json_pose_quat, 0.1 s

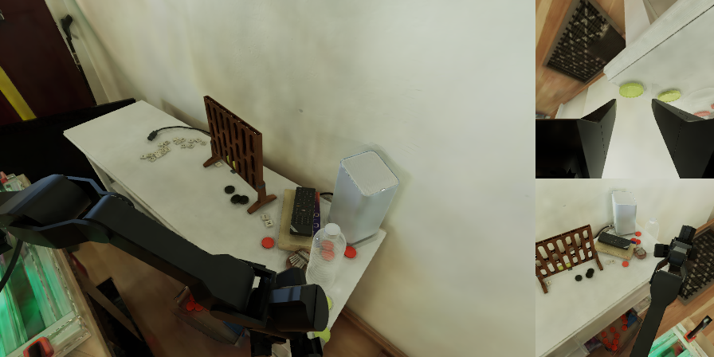R 371 -523 32, 49 -38 -78, 63 78 2, 41. Camera 188 -573 586, 51 52 -69, 71 -71 0
{"arm": {"position": [0.371, -0.523, 0.032], "rotation": [0.313, 0.317, 0.889, -0.103], "gripper": 0.041}}

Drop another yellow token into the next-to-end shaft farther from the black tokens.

{"arm": {"position": [0.374, -0.526, 0.029], "rotation": [0.313, 0.316, 0.890, -0.102], "gripper": 0.042}}
